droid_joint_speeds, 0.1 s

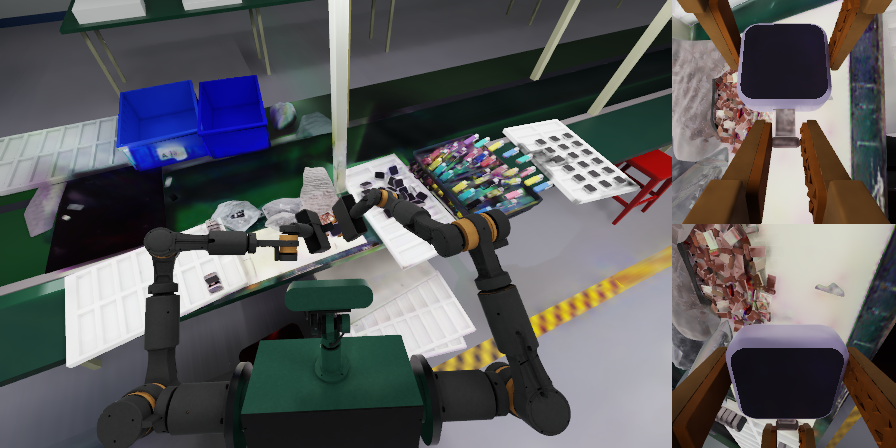R joints 58 105 96 58 29 42 63, 574 -34 114, 27 37 -89, -85 -34 -40, 47. L joints -55 87 22 -92 -81 48 -25, 550 12 124, 52 -34 -79, -85 -35 -40, 12. Camera -97 -4 1001, 62 -2 -79, -4 -100 0

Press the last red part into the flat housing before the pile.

[0.00, 0.00, 0.00, 0.00, -0.02, 0.00, 0.00, 0.51, 0.04, -0.03, 0.01, -0.01, 0.03, -0.04, 0.01, 1.00]
